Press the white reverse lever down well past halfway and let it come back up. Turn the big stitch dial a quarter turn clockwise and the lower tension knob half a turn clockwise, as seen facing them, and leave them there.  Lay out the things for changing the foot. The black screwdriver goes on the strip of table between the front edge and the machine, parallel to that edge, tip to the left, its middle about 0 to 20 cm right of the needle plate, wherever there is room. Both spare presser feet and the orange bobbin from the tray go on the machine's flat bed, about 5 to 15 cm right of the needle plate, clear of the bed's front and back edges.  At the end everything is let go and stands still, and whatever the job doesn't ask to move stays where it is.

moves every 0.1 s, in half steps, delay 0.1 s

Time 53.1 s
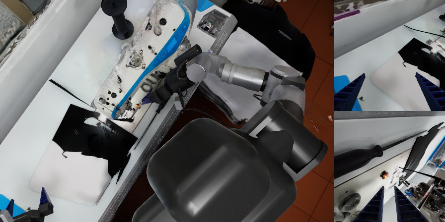C581 R475769298432564465473434430023e586708297 L388730218473558577593495536103e463698135

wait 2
R510498505e506500497
R532494514500502494500e519500488
R565490530501506489500e538498476
R595488546502508485500e553496466
R622490554504512480500e562492458
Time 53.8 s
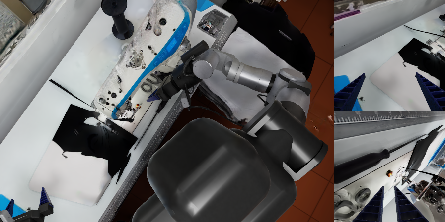C581 R484768301435568466468435431023e591707294 L388730218473558577593495536103e463698135

R635490556505514476500e562486455
R638492551508512474500e556484457
R617492543508510476500e544484465
R577494525505508485500e528488477
R531498510502504493500e510494491
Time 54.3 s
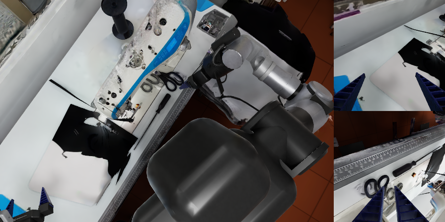C581 R516766313448582475449447432023e604704285 L388730218473558577593495536103e463698135

R506500500
hold
hold
hold
R501504516501502499500e497502503
R509512554506512495500e488504511
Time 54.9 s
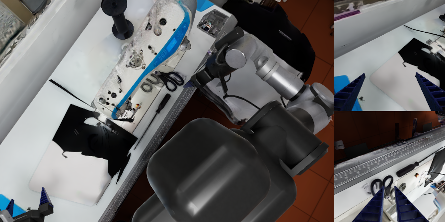C581 R518766314449583476447448433023e605704284 L388730218473558577593495536103e463698135

R522520607511526488500e478508520
R534522650514540482500e464510532
R546518679515550478500e454510542
R560512691512558478500e444508548
R571504689509564481500e437506552
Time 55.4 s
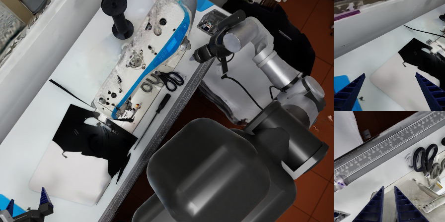C581 R527771348460592501421466449023e597705291 L388730218473558577593495536103e463698135

R581502670505568482500e432500553
R581502640501570483500e431494552
R574506608495568486500e430488550
R563510575491562490500e430484547
R547514543488554492500e434480541
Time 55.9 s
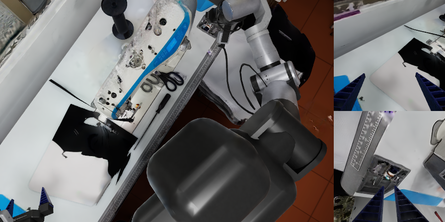C581 R549772386484597521402483506023e581704304 L388730218473558577593495536103e463698135

R532516520486544494500e443480535
R515514505485534495500e452478530
R506512497487526498500e463482522
R500508494493514498500e478490512
R497506494497504500500e491498502
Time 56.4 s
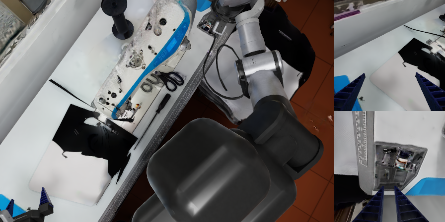C581 R556775391496599514408491539023e569700312 L388730218473558577593495536103e463698135

R497502497
hold
hold
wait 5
R500512500
R500524500
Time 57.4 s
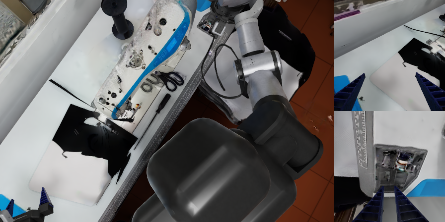C581 R556776390496599513409491540023e568700312 L388730218473558577593495536103e463698135

R499518501
R499514501
R498516504
R499510501
R499506501
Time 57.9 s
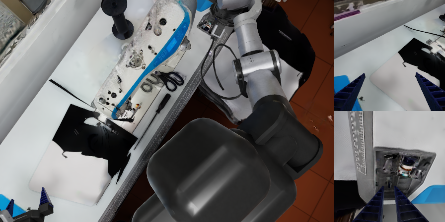C581 R556781390496599513409491540023e567700312 L388730218473558577593495536103e463698135

R499508501
R499508501500500500494
R497502503500500500494
R497500503500500500493
hold
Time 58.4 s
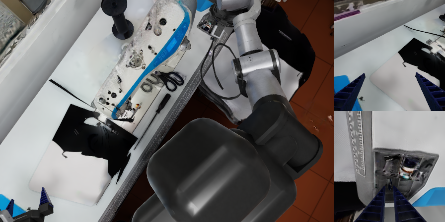C581 R556782390496599513409491540017e566699312 L388730218473558577593495536103e463698135

R499500501500500500491
R499500501500500500492
R499500501500500500495
R499500501500500500495
R500500500500500500495
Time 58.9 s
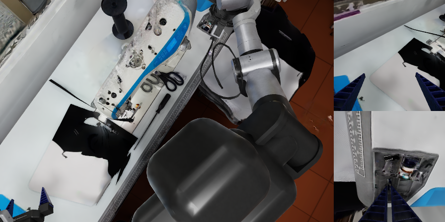C581 R556782390496599513409491540009e566699313 L388730218473558577593495536103e463698135

R500492500500500500504
R500486500
R500478500
R500474500
R501470501
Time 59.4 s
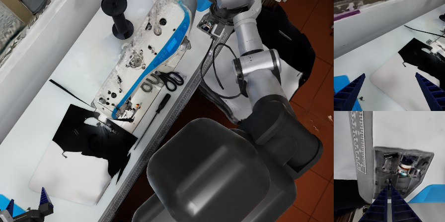C581 R556779390496599512409492540009e567699312 L388730218473558577593495536103e463698135

R501470501
R503474503
R501486501
R503496500
hold
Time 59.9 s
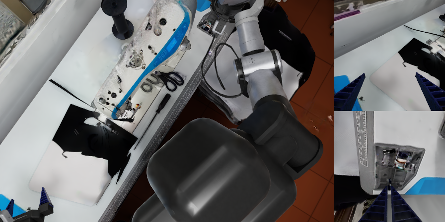C581 R556774390496599513409491540009e568700312 L388730218473558577593495536103e463698135

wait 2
R501500501e501502499
R503498506506494500500e509508492
R502496511513486499500e521516484
R501496510517480498500e531522475
R494496503519474497500e539526465
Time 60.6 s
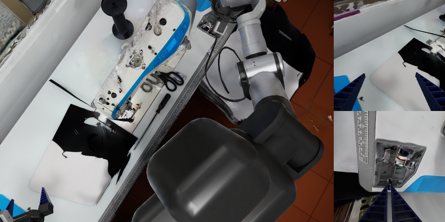C581 R556773392495598518407489534009e571702309 L388730218473558577593495536103e463698135

R483494494521466497500e546528458
R469496477521460500500e552528450
R454496458520456501500e557526443
R438498435517450504500e560522438
R422498408515448508500e561518434
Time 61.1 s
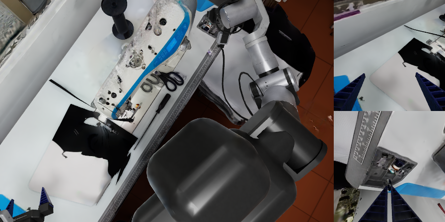C581 R548771386485593532401485498009e584708298 L388730218473558577593495536103e463698135

R417498384511448512500e563512430
R411494362506448513500e560504429
R413488350503450516500e556498431
R416482341500454518500e550494433
R427476345498462521500e546490437
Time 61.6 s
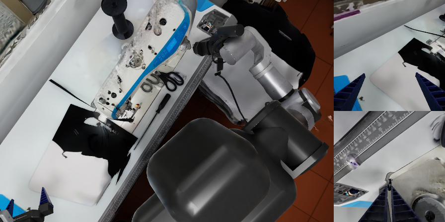C581 R526769353460588526415475454009e598710281 L388730218473558577593495536103e463698135

R436470358496468520500e538488447
R451470380496474517500e529488458
R463472409496480514500e520490468
R480484445497488508500e512494481
R491494481e505498493
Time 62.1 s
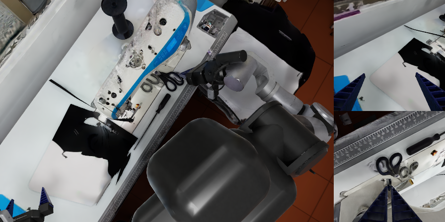C581 R513762323442581512433462437009e607707269 L388730218473558577593495536103e463698135

R497498497
hold
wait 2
R479508495498502504500e487510495
R426528481492506515500e457534488
R362544452484506528500e420556480
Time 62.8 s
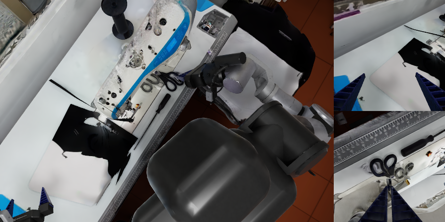C581 R508763321439579511434458437009e604709268 L388730218473558577593495536103e463698135

R323544423481502533500e399560478
R326530412484498530500e400548479
R377514430491496519500e431528487
R449506468495498507500e469512496
R489502494
